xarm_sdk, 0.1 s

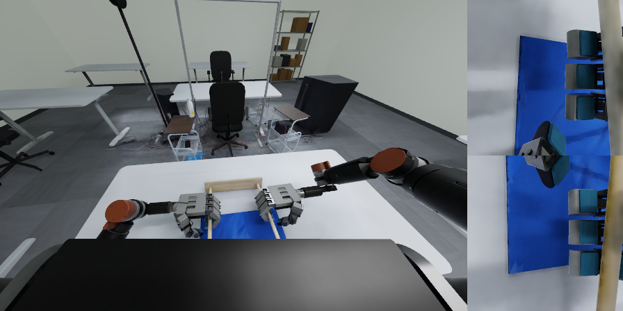R 342 -188 69, -28 2 -96, -44 -89 11, 13, tips -98 -72 131, -87 -92 122, -62 -109 119, -37 -125 116. L 306 117 70, -26 -8 -96, 60 -79 -9, 12, tips -99 73 130, -85 93 120, -59 107 116, -33 121 110. Base. Head 0 43. Camera 122 -2 707, 72 0 -70, 0 -100 0
right.set_servo_cartesian([342.1, -188.4, 68.9, 173.7, 14.8, -27.7])
right.set_gripper_position(76)
right.move_thumb(-98.2, -71.8, 131.2)
right.move_index(-86.7, -92.2, 121.9)
right.move_middle(-61.9, -108.7, 118.7)
right.move_ring(-37.2, -125.4, 115.9)
left.set_servo_cartesian([305.8, 116.8, 70.4, -174.5, 14.8, 38.7])
left.set_gripper_position(70)
left.move_thumb(-99.0, 73.4, 130.2)
left.move_index(-85.5, 93.3, 120.1)
left.move_middle(-58.8, 106.6, 116.1)
left.move_ring(-33.0, 121.1, 110.1)
base.move(0.0, 0.0, 0.0)
head.move(0.0, 43.0)

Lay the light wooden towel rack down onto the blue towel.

right.set_servo_cartesian([339.2, -188.3, 59.2, 175.3, 12.8, -27.3])
right.set_gripper_position(74)
right.move_thumb(-98.2, -72.0, 131.1)
right.move_index(-86.5, -91.9, 121.5)
right.move_middle(-61.7, -108.3, 118.4)
right.move_ring(-37.1, -125.2, 115.7)
left.set_servo_cartesian([302.5, 116.9, 59.7, -175.7, 12.6, 38.1])
left.set_gripper_position(68)
left.move_index(-85.6, 93.4, 120.2)
left.move_middle(-58.4, 105.9, 115.4)
left.move_ring(-32.9, 120.8, 109.7)
